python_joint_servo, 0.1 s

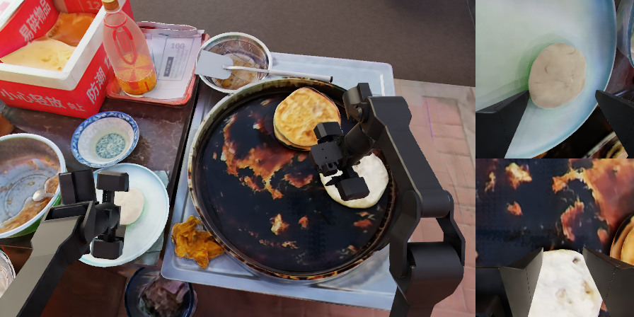R joints -6 128 115 -79 -14 -102, 430 -254 80, -1 24 -97, 99 11 2, 51. L joints 2 101 63 -24 7 -77, 414 237 49, 47 -12 -88, 85 -21 48, 86. Camera 152 -3 753, 46 -6 -89, -13 -99 0
right.servo_j([-0.107, 2.237, 2.013, -1.375, -0.242, -1.787])
right.gripper.move(0.051)
left.servo_j([0.027, 1.770, 1.101, -0.413, 0.128, -1.340])
left.gripper.move(0.086)

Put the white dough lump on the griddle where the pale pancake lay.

right.gripper.move(0.052)
left.servo_j([0.017, 1.803, 1.141, -0.418, 0.118, -1.356])
